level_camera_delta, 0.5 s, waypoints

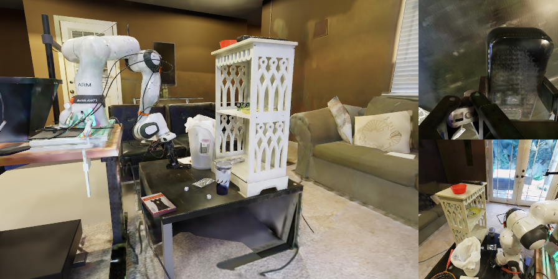R -204 455 1324, 36 93 -1, 4 0 100, 53. Camera 517, 0 21 98, 100 0 0

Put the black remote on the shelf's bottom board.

R675427452494495498461
